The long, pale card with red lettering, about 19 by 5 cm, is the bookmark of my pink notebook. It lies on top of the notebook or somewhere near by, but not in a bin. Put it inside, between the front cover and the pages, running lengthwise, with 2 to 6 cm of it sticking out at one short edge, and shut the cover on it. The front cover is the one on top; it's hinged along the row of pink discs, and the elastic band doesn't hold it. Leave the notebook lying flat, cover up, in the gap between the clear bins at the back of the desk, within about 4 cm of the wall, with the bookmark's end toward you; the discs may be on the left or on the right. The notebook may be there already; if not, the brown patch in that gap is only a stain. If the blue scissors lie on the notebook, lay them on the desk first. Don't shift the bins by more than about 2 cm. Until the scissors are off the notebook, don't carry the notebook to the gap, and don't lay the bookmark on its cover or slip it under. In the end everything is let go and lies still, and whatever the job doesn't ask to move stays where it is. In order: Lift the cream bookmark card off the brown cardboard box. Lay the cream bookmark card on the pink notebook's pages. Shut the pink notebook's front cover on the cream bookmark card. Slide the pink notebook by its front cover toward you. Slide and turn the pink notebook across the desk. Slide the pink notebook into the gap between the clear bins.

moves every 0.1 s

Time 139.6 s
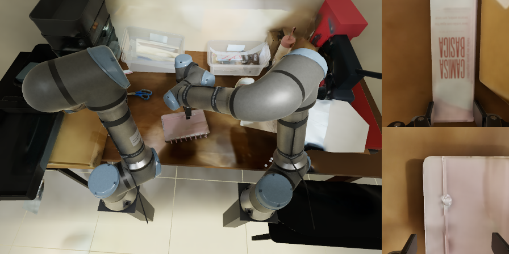C560 R497732404504598480520479404088 L402744418500600501400500501051

L500498499
L500498499
L500498499
L500498499
L500498500
L500498500
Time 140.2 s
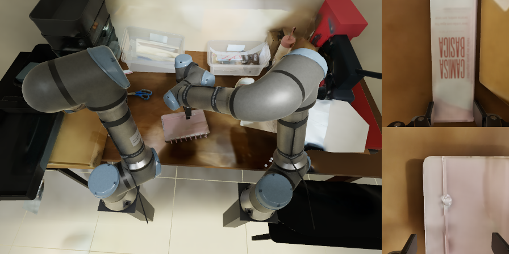C560 R497732404504598480520479404088 L402744418500600500400500501051

hold
hold
hold
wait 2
L509497500500497500500
L517494500500495500500
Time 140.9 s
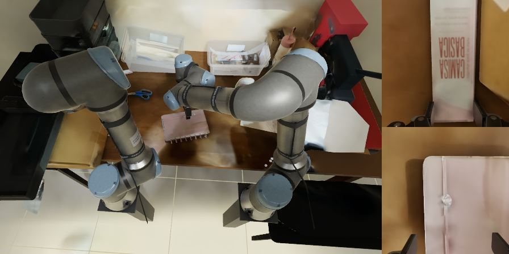C560 R497732404504598480520479404088 L402743418500600501400500500051

L529494497500487500500
L539496494499480500500
L537498485499471500500
L532499477499465500500
L523500470500460500500
